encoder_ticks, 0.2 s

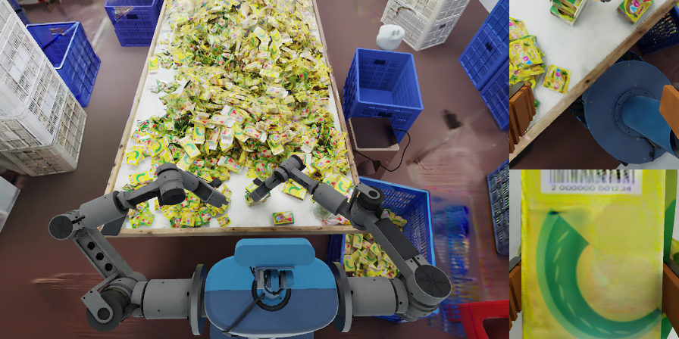R joints -11 112 -21 82 61 0, 493 11 83, 26 25 -93, 70 -72 0, 55. L joints -31 51 -107 -116 76 -30, 352 160 310, 18 -38 -91, -67 -72 17, 60. Camera -123 40 1238, 54 -1 -84, -1 -100 0
1921,3317,1804,2986,2737,2044,55,1700,2623,825,726,2911,1709,60

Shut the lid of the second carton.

1921,3317,1804,2986,2737,2044,66,1700,2623,825,726,2911,1709,60
